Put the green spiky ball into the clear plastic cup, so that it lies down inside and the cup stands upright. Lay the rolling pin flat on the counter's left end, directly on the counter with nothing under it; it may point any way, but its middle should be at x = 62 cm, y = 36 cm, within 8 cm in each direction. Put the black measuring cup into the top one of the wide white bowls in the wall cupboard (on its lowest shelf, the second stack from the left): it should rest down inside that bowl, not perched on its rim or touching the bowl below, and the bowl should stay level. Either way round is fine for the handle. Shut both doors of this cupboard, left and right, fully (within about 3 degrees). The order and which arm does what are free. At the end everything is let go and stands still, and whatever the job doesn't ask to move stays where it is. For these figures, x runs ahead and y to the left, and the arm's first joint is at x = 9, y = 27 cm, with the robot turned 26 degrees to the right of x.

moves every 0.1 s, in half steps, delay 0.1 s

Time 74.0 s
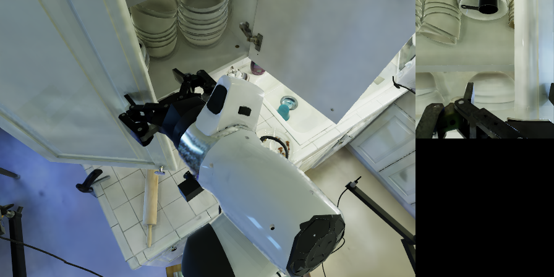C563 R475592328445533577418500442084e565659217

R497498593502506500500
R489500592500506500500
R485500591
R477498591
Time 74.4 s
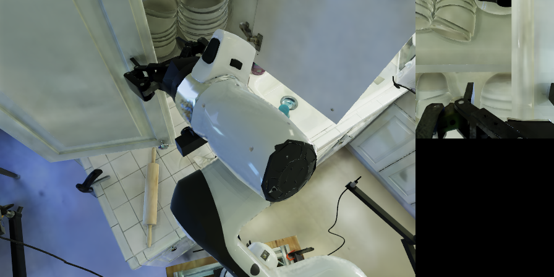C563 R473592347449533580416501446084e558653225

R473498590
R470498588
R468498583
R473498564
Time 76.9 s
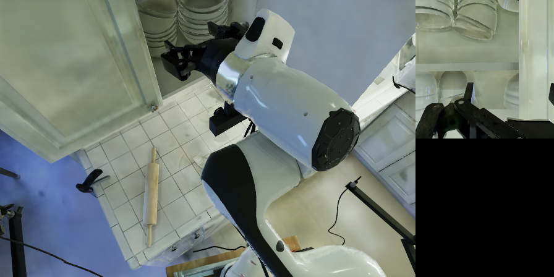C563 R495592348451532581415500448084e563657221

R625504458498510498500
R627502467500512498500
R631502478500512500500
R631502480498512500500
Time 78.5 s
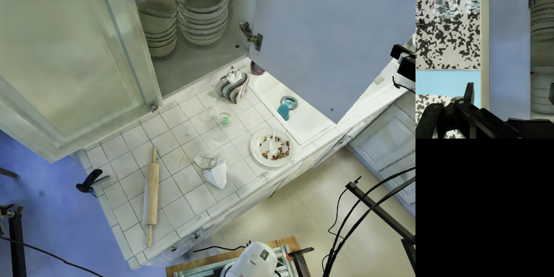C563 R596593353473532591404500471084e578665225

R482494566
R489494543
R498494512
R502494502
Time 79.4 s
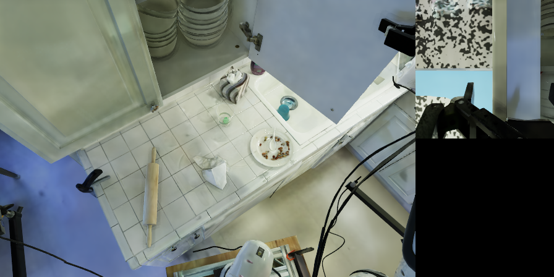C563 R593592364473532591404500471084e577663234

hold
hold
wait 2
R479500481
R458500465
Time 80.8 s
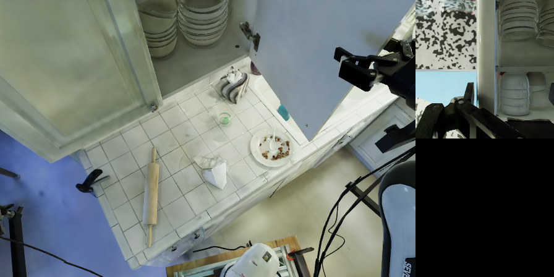C563 R562592343467533588406500465084e574666214

R417502468502492500500
R415502474502494500500
R412500480502494500500
R412500482502494500500
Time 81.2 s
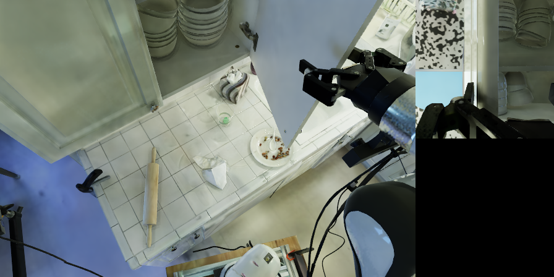C563 R545592338462533587408501460084e572667210

R413500486
R414500490500494500500
R413500496500494500500
R412498502500494500500
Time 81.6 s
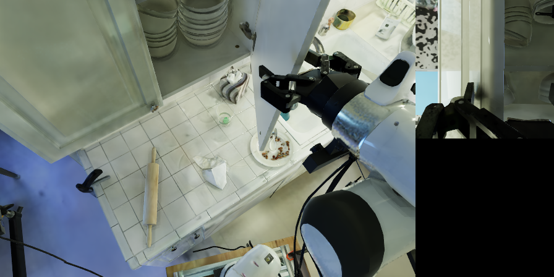C563 R527592336458533585410501456084e569665209

R412498508502494500500
R410498510502494500500
R413498517502494502500
R414496519502494502500
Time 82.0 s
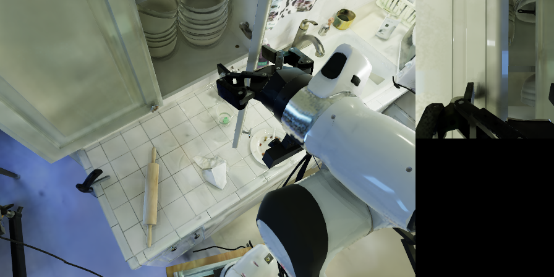C563 R508592339455533583412500452084e565662212

R415496525502492500500
R417496528502494500500
R419496534500494500500
R421494537502494500500
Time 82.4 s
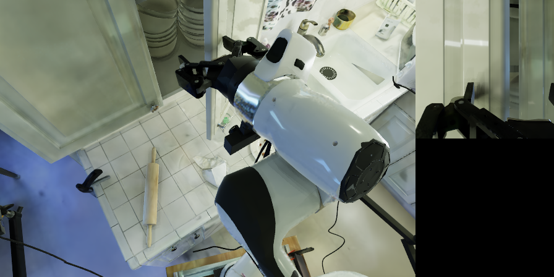C563 R491593345451533581414500448084e560656218

R424494543
R427494546502496500500
R430494551
R432492551
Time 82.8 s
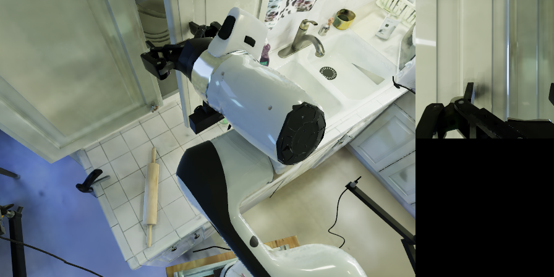C563 R476593356449533580416501446084e553651226

R436494554
R438494553
R455494542
R469492530
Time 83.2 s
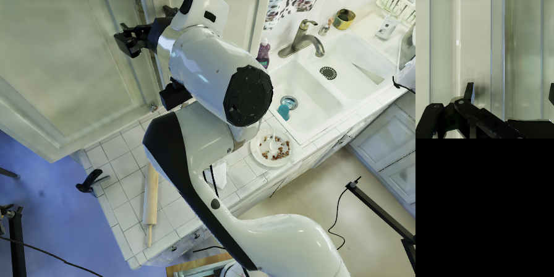C563 R464593367449533580416501446084e544647235

R481492521
R482494519
R488496510
R496494501
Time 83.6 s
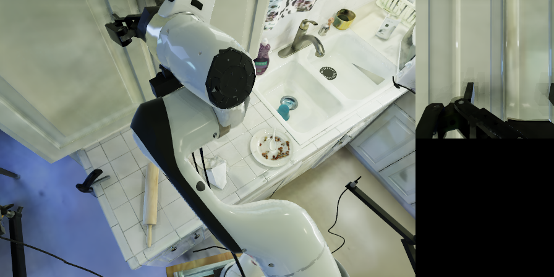C563 R461593372449533580416500446084e541646239

R499494494
R497498495
R497498495
R497498495
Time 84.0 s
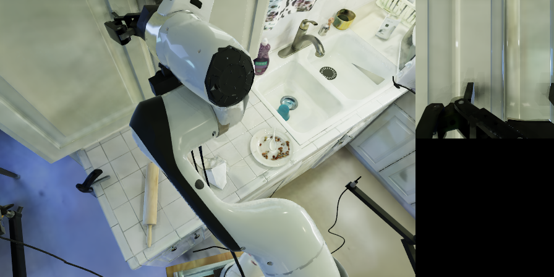C563 R461592371449533580416501446084e540646239

R499498496
hold
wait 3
R517506475
R533514450
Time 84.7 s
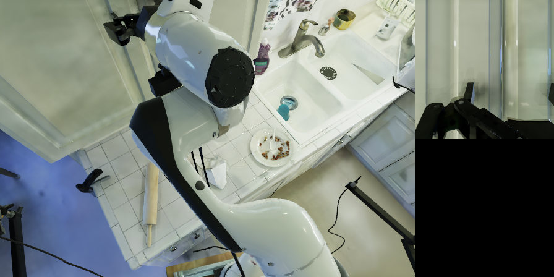C563 R461592370449533580416501446084e543647236

R557524414
R566530399
R555528413
R542522435
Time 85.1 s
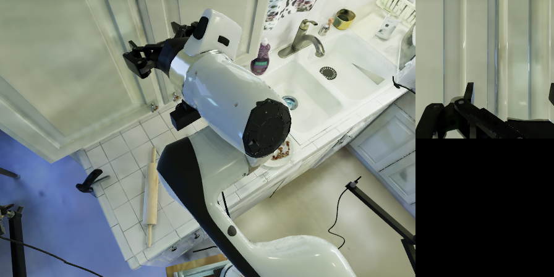C563 R474597351448532579416501445084e553651224

R515512475
R503504495
R497500505
R499498504
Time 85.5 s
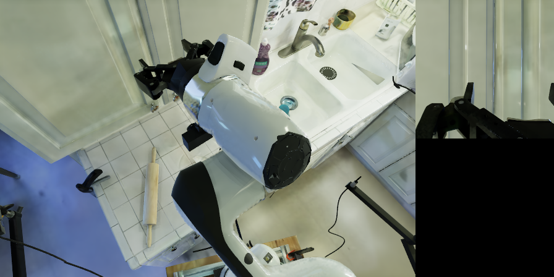C563 R476598347449532579416501445084e557655218

hold
hold
hold
hold
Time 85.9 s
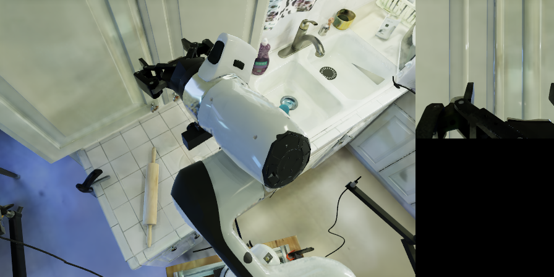C563 R476598348449532580416501446084e557654219

hold
hold
hold
hold
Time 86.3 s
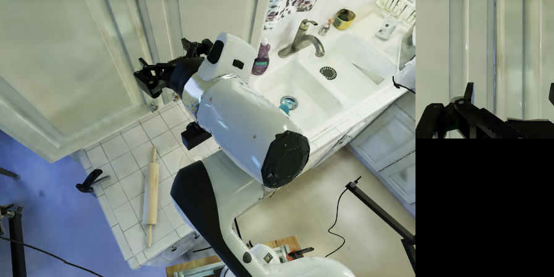C563 R476598348449532580416501446084e557654219

hold
hold
hold
hold
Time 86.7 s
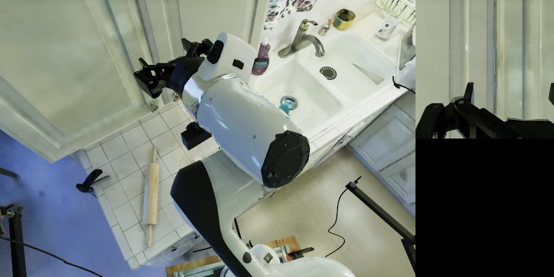C563 R476598348449532580416501446084e557654219

hold
hold
hold
hold
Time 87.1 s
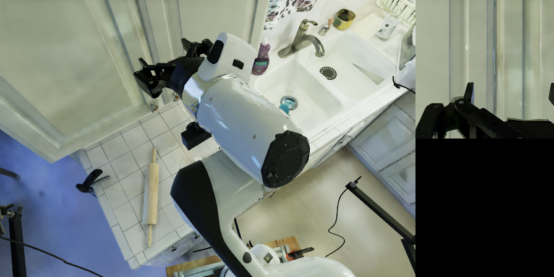C563 R476598348449532580416501446084e557654219

done
